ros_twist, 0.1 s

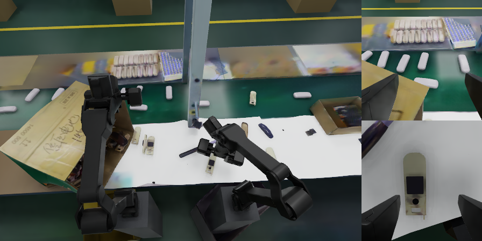R 173 -149 93, 10 -2 -99, -38 -93 -2, 56. L 353 235 336, 86 1 -51, 1 -100 -1, 63. Camera -154 27 894, 55 -3 -84, -5 -100 0

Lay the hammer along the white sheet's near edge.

right_twist: {linear: {x: 0.000, y: 0.057, z: -0.181}, angular: {x: -0.05, y: 0.06, z: -0.05}}
right_gripper: {position: 0.056}
left_twist: {linear: {x: 0.000, y: 0.000, z: 0.000}, angular: {x: 0.00, y: 0.00, z: 0.00}}
left_gripper: {position: 0.063}
